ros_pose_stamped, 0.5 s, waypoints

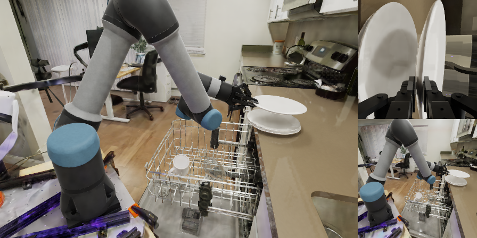R 645 -85 98, 70 -63 -33, 24 -22 94, 8. Camera -28 -493 375, 53 73 -44, 81 -59 0
pose: {position: {x: 0.6446, y: -0.0847, z: 0.0978}, orientation: {x: 0.745, y: 0.330, z: 0.235, w: 0.530}}
gripper: {position: 0.0080}

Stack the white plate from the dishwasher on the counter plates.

pose: {position: {x: 0.6459, y: -0.0867, z: 0.0668}, orientation: {x: 0.764, y: 0.340, z: 0.223, w: 0.502}}
gripper: {position: 0.0002}
